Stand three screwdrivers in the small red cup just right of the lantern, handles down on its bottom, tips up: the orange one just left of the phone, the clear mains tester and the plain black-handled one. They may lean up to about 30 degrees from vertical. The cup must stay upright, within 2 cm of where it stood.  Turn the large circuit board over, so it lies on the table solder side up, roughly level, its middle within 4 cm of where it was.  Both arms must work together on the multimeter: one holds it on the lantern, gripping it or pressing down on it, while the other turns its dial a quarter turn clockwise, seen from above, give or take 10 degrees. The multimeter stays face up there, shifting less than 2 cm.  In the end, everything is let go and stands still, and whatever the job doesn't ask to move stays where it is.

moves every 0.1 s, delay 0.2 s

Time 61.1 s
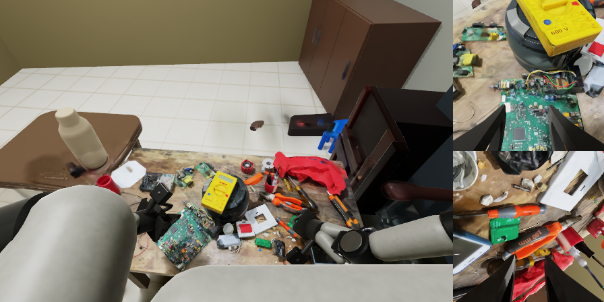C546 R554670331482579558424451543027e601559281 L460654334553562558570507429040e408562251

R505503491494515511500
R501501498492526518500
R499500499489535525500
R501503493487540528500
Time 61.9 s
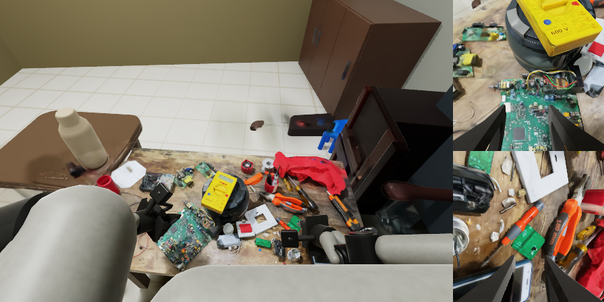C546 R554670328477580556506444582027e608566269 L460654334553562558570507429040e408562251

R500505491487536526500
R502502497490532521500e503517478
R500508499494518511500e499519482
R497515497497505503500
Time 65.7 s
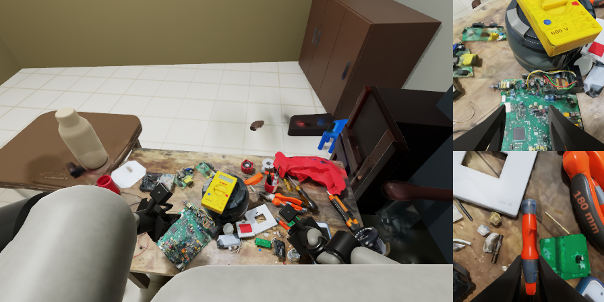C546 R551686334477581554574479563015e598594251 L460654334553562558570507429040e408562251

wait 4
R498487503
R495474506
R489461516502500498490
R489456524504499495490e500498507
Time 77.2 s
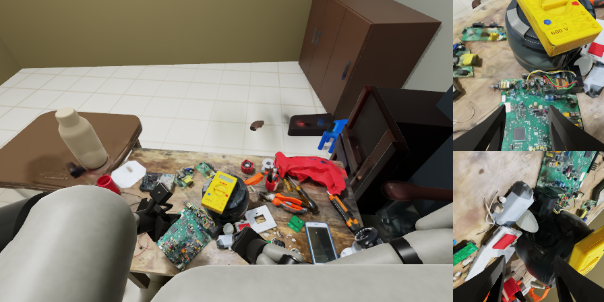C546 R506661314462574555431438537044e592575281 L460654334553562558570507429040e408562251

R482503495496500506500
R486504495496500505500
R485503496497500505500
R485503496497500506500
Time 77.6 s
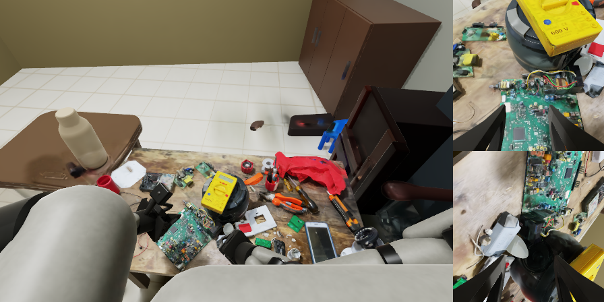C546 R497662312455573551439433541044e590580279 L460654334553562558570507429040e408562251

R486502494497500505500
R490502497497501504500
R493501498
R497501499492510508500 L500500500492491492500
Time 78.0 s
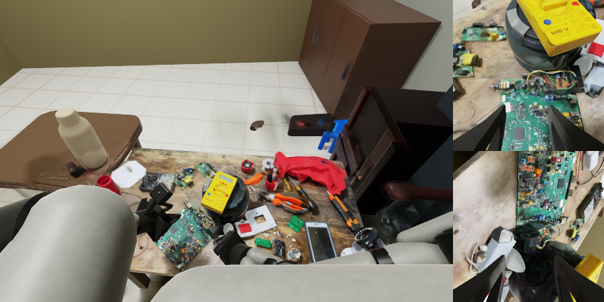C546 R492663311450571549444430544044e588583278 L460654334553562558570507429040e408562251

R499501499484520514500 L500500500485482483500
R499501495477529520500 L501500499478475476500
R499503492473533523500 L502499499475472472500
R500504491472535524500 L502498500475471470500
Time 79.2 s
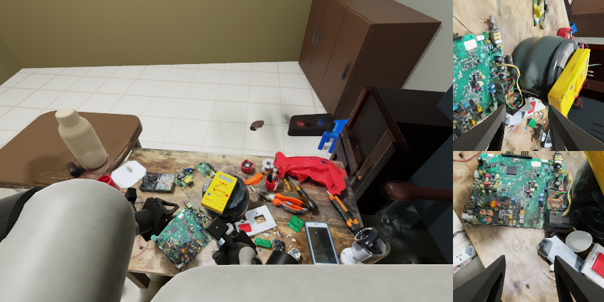C546 R492664312449572548566496575044e580606240 L459654334552562559547422540040e408560253

R498491499 L501500503497497497500
R499495499e497501494 L501499503
R498497499e497501495
R499500498
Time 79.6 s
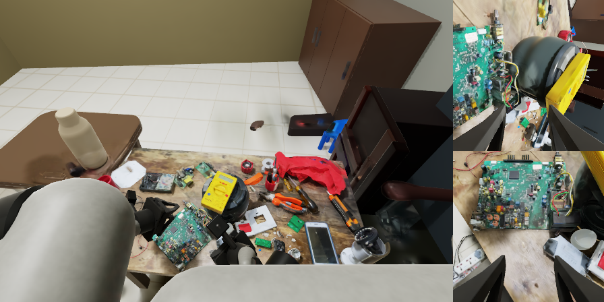C546 R491661311448571547567500574044e578607236 L460654334553562558542421545040e409561253

R498500498
R498500498
R498500499
hold
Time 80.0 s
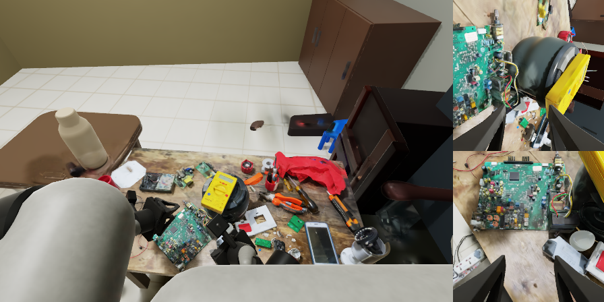C546 R491661311448571547567500574044e578607235 L460654334553562558541421546040e408561253

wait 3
B497503500
B493506500
B489509500
B486510500
B485511500
B485511500
B484511500
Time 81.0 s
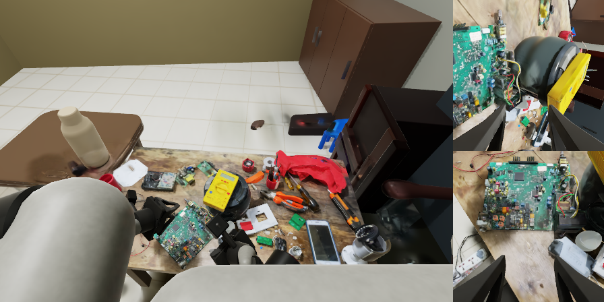C546 R491660311448571546567500575044e578606236 L460653334553562559541421546040e409560253

B484511500
B484512500
B484512500
B485512500
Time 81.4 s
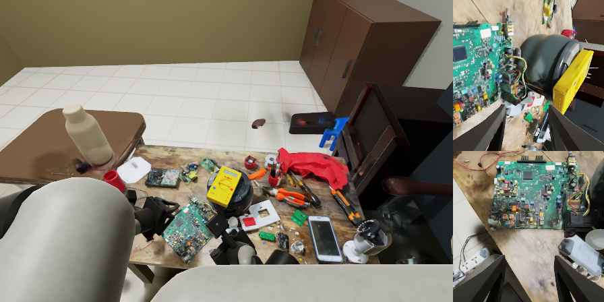C546 R490659313448571547567500574044e576606237 L459652336553562558541421546040e407560255

B485512500
B485511500
B484511500
B484511500
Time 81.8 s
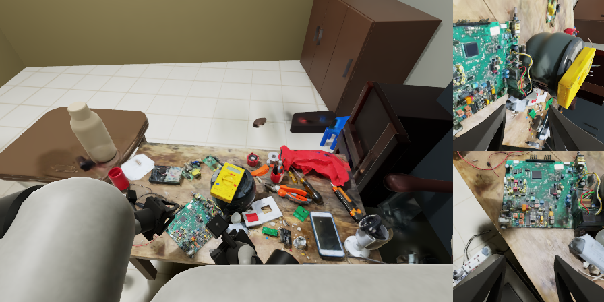C546 R492659309448571546567500575044e579605234 L461652333553562559541421546040e410559251

B484512500
B484512500
B484512500
B484512500
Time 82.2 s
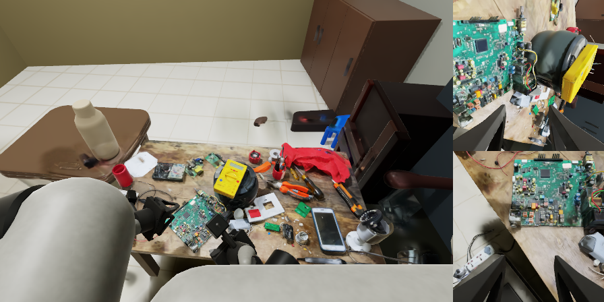C546 R490656313448571547567500574044e577603237 L459649336553562559541421546040e408557255

B484512500
B484512500
B484512500
B484512501
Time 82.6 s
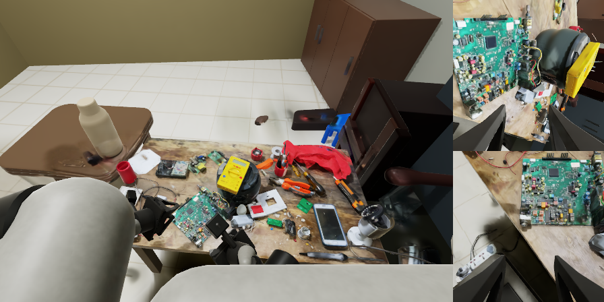C546 R493660311446571545564500577044e583606239 L462653334551562560540421547040e413560250

B488509500
B492506500
B496504500
hold
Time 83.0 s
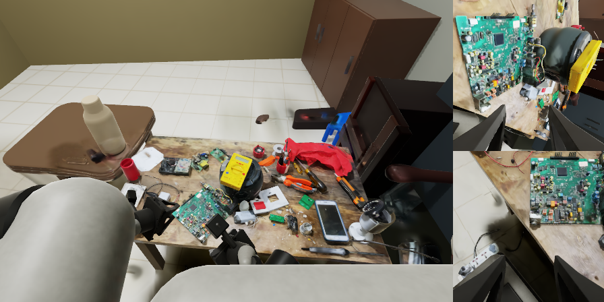C546 R491658308448571546567500574044e578604233 L461651332553562559541421546040e410558250

hold
hold
hold
hold
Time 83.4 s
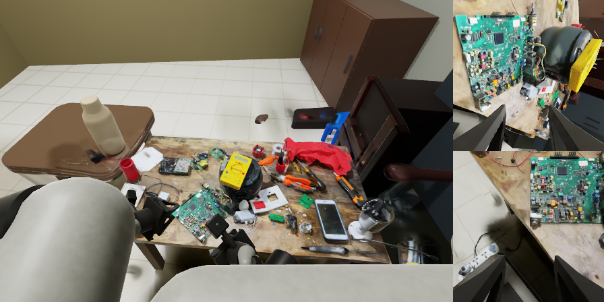C546 R491658308448571546567500574044e578604233 L461651332553562559541421546040e410558250

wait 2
R495509508501501500500 L497507496504501497500
R489519516 L494514493507501494500
R485524522501502500500 L490521489509500492500
R486520529502502500500 L494522488509501491500
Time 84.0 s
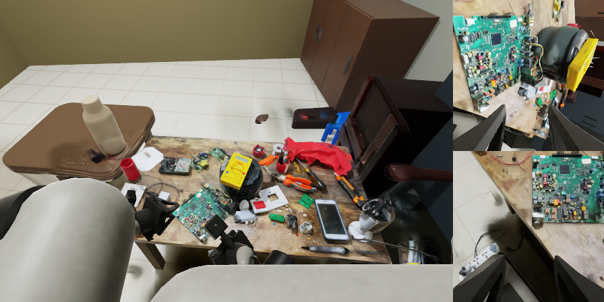C546 R490661308448572546567501574044e576605234 L460652332555558560539419543040e410560249

R486516527502502501500 L495518490508501492500
R487515522e477505510 L497519494508500492500
R488513518 L500519497509500491500
R489511514 L501519498508500492500
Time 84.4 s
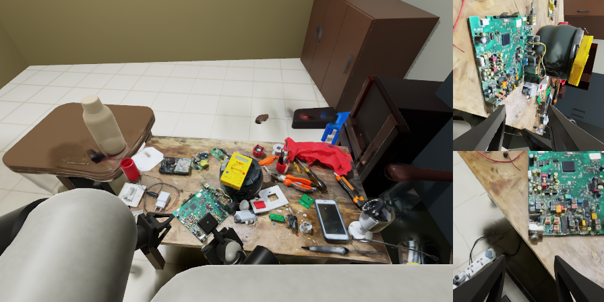C546 R484671316449572547568501573044e567608238 L456660328561544566530410532040e412567246

R492506509 L504512498505500494500
R498500508 L504508502504500496500
R501498507 L503507504504501497500
R501498505 L503507504504500497500
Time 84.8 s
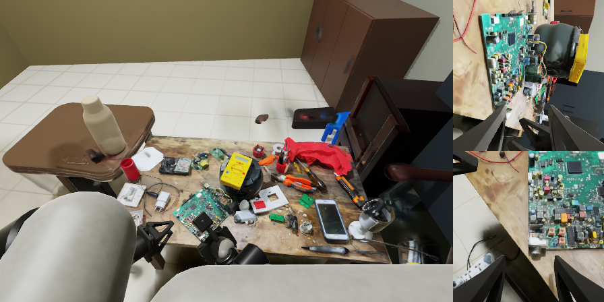C546 R481676319449572547568501573044e561609241 L456667326564533569522406525040e417576245

R501499504 L503504506504500497500
R501499504 L503503506504500498500
R501499504 L502504506504500498500
R501499504 L503504505503500498500
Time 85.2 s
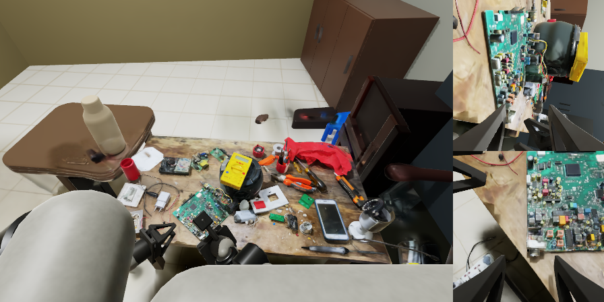C546 R481675319449572547569501573044e561609241 L457670327566529570519404521040e420581245

R500499502 L502502504
L502498504
L500497504
L499497503
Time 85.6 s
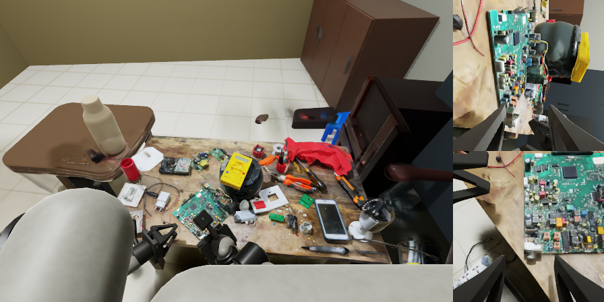C546 R481675320449571548569500573044e561609241 L458672327566526570517403520040e422584246

L499498503
L500498502
L500498502
hold
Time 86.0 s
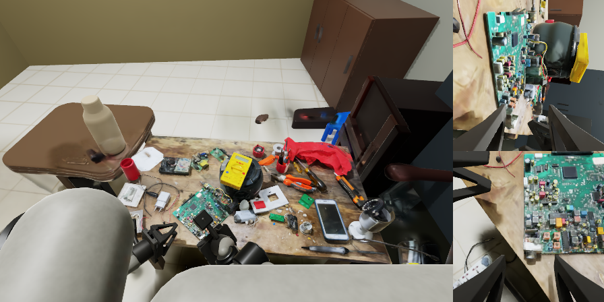C546 R481675320449571548569500573044e561609241 L458672328566526571517403519040e422584246

hold
R499504504
R497507507
R498507507
R496504506
R496504505
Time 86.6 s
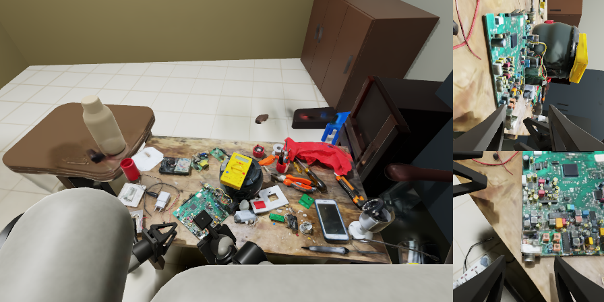C546 R480677322449572548569500573044e560609243 L458672328566525571517403519040e422584246

R496504505
R497503505
R497503504
R497504504
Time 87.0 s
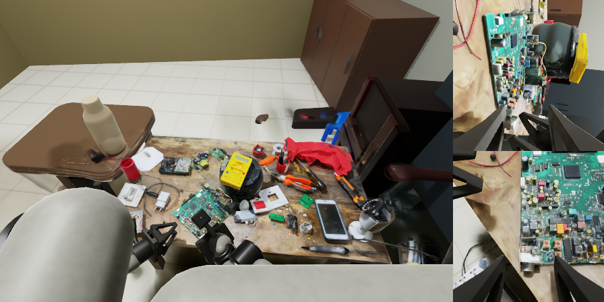C546 R479679323449571548569500573044e558609244 L458672328566525571517403519040e422584246

R498502502500500500460
R499500502500500500460
R500499501500500500469
R500499501500500500479
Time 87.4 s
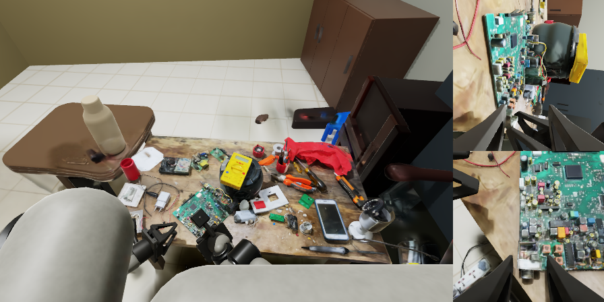C546 R478681324449571548569500573026e556609246 L458672328566525571517403519040e422584246

R500499501500500500479
R500499501500500500479
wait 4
R499494500498500503490
R499488499495500506490
R499481499491500509490
R499479498490500510490
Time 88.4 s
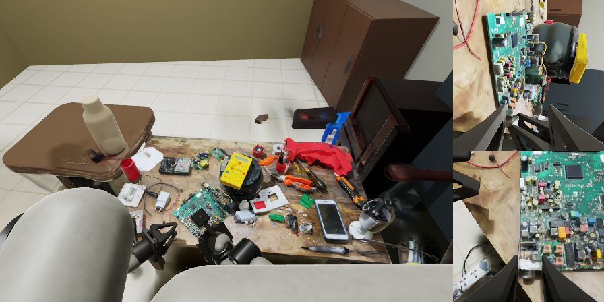C546 R478679325447571546568503573021e557609246 L458672328566525571517403519040e422584246

R499482499491500508490 L507503508
R499486499494500506490 L513505514
R499490499496500505490 L514505515
R500494499498500503490 L511505511
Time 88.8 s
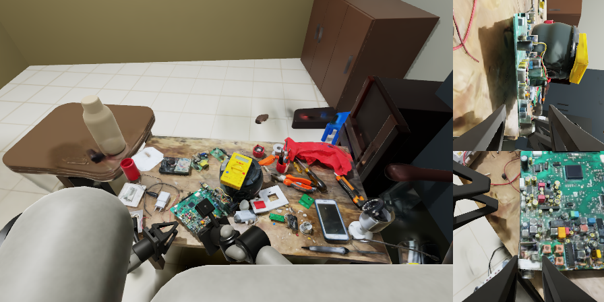C546 R477673324439570538567520571021e559609245 L459672330566525571517403518040e423585247

R500498499 L507506508
R499498499 L507505507
R499498499 L507504506
R499498499 L505504505
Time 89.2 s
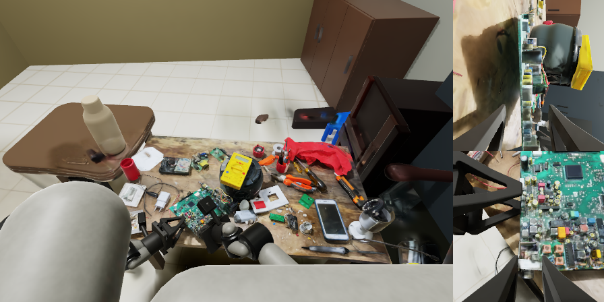C546 R478671324438569536567524571021e560609245 L464673335566524571517403517040e427589250

R499498499 L504504504
L503504503
L503504502
L503504503
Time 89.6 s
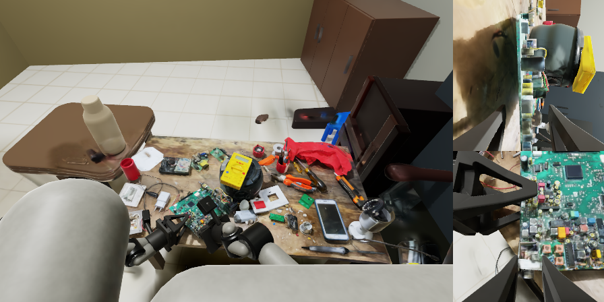C546 R478671324437569536567524571021e560609245 L466674337566524571517403517040e429590251

L502504501499500500460
L500502500499500500460
L499502499499500500475
L499502499499500501491
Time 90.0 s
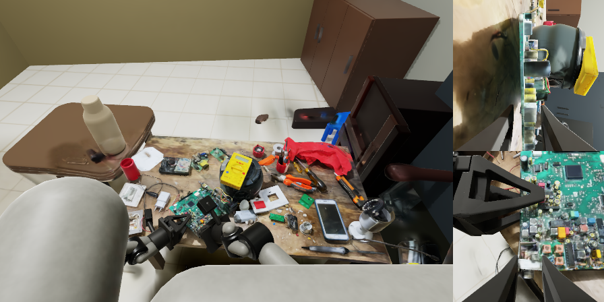C546 R478671324437569536567524571021e560609245 L467674338566524571517403517025e430591252

L499502499499500501491
L498502499500500501491
L498502498
L499502499
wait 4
R499500500500500500515
R499500500500500500515
R500500500500500500514
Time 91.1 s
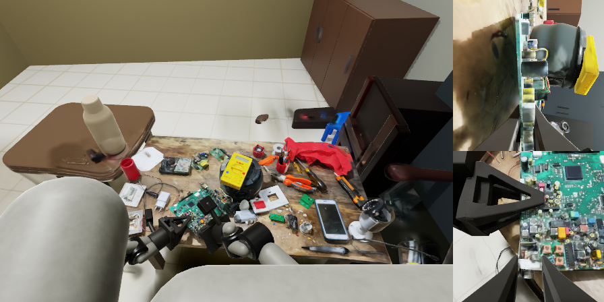C546 R478671324437569536567524571022e560609245 L468675338567524571517403517011e430591252

hold
hold
hold
hold
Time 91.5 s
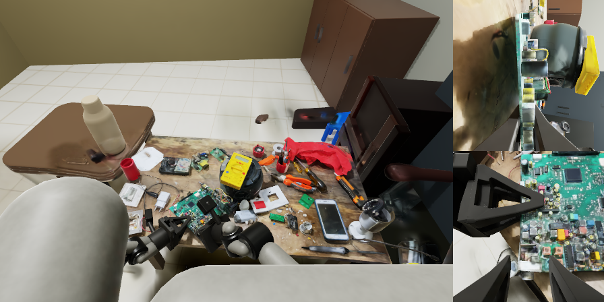C546 R477670324437569536567524571035e561609245 L468675338567524571517403517011e430591252

R510491495
R520481490
R531486491502502498500 L496492496
R537500491503504496500 L493484493500499499491
R539506494503505495500 L493479492
R537505498504505496500 L494475493503495498491
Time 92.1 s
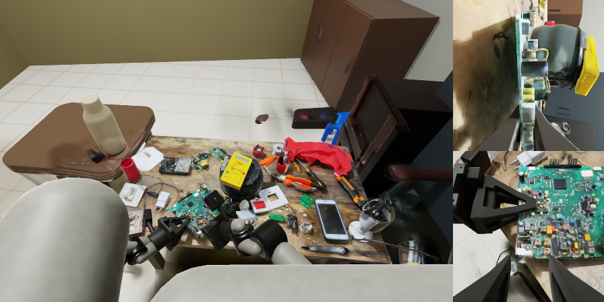C546 R485663323437567539567522571035e567608241 L466674337566525571517403518011e429590251

R536504502505505497500 L493470494505492497491
R537506503506505496500 L494470492504491496491
R537508501505505495500 L493474488503491497491
R537507501505505496500 L494473489504491496491
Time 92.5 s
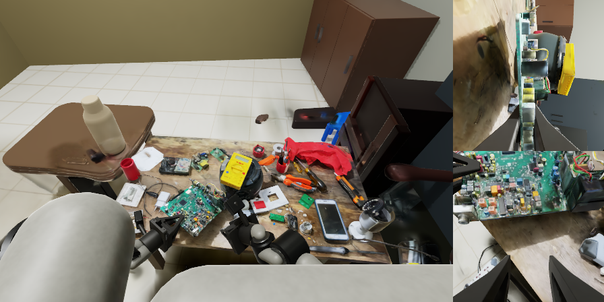C546 R498664324443567546572515568035e574607235 L463666335561522576515402516011e423586244

R537506502506505496500 L495473490504492496491
R537506501506505496500 L495472491505492496491
R535506500505505496500 L496470492505492496491
R522504500503504497500 L500480495510498509491
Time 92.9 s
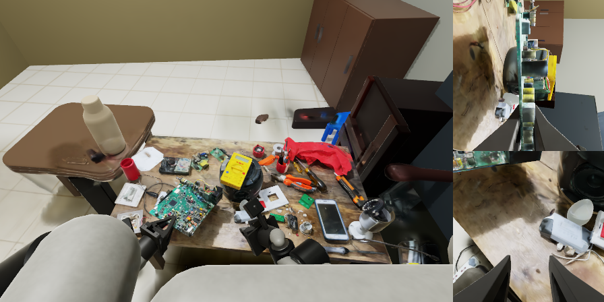C546 R514666326450565557578504563035e580605230 L458657330548518586509402515011e417579236

R507502498 L504490498514504522491e502504488
R499500498 L506493501519506532491e507512487
L508493502521506537491
L510495500521506538491
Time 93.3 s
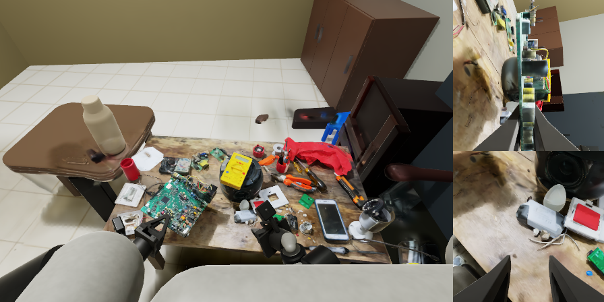C546 R522668326455565561580499560035e582604227 L455652328544515589532405500011e415575232

L506495501522506539491
L505494503522506539491
L505493505522506539491
L505491506523506539491
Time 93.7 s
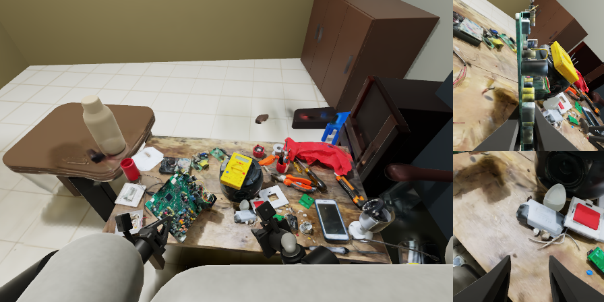C546 R522668326455565561580499560035e582604227 L456653327544515589577443472011e419581229

L504492506523506539491
L502491507523506540491
L502490508523506540491
L503491507523506539491e517517485
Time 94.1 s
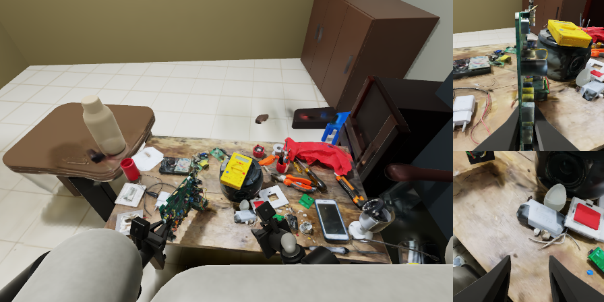C546 R522668326455565561580499560035e582604227 L457653326544516588589506454011e423586228

L502495504522505539491e523520480
L504496500521504539491
L508496499521506539491
L504492504523506539491e527518485
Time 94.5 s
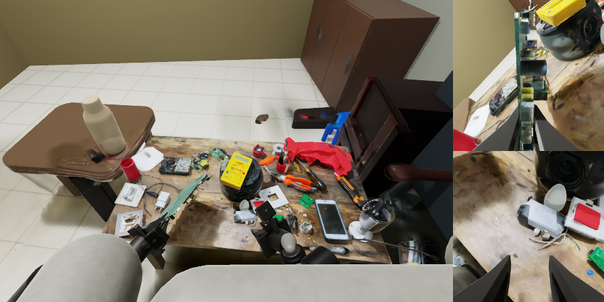C546 R522668326455565561580499560035e582604227 L456652328544515588561567458011e429592224

L501489508524505540491e556534480
L503490505521503533491
L509492501514503526491
L506494503512500513491e533530491
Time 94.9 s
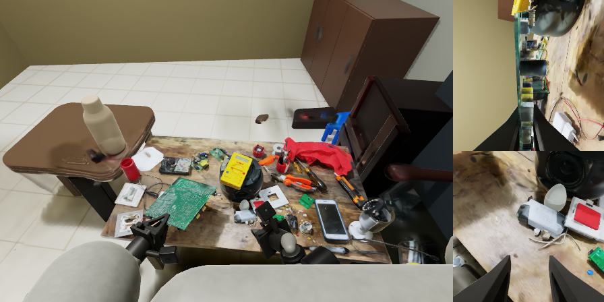C546 R522668326455565561580499560035e582604227 L456652328546516588505598479011e441600218

R501503499 L511505503510500505491e515530491
R502509497 L516520503508497502491
R501506498 L526529500506498501491
L523529500504498501491
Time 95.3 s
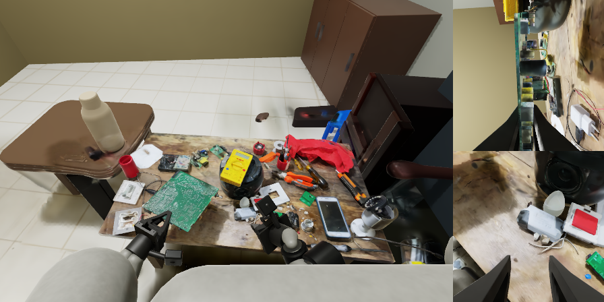C546 R522666330455564562580499559035e584607229 L458652331543516589486598489011e456609218

R500496501e515525506 L511515502506499501491
R500498499e517524507 L510510505507500501491
R500497500 L506504505505500500491
R500493502 L506509506503500500491
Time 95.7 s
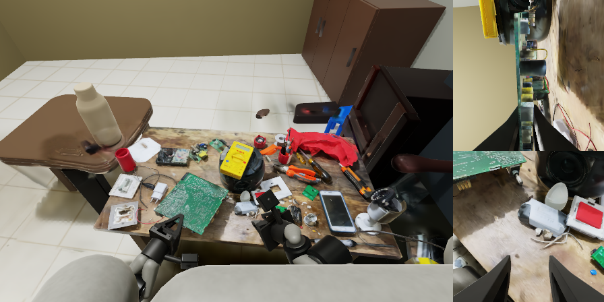C546 R520656330455565561581500559035e585603230 L465651331541515590485598491011e456606215

R500493500 L507508508503500500491
R499492500 L506507511504500500491
R500497501 L503504512504500500491
Re509506506 L504500510504500500491
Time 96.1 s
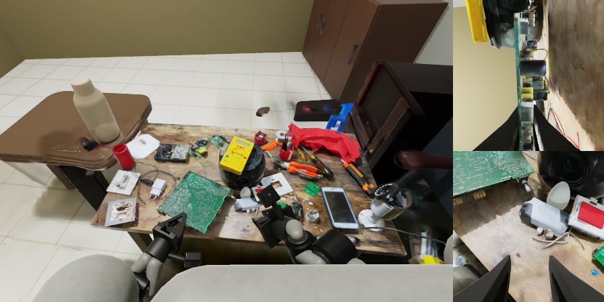C546 R522651329454564561580500560035e590604231 L469653331539514591485598491011e459608215

R500497499e509503506 L503499509504500500491
R500496500 L504500508
R499496500 L503500508
Re504506503 L503503508e496509505
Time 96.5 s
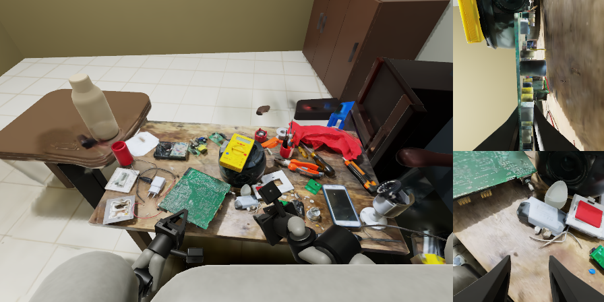C547 R522649327455565561580500560035e592603230 L470653331539513591485599493011e458609214

R501502499e504502503 L504503508e497505506
L502501506
L501500503
hold
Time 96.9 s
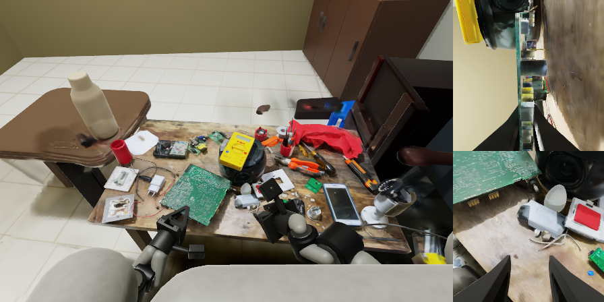C546 R521643329455565562581500559035e591599232 L470648335540511591486599494011e456606218

hold
hold
hold
hold
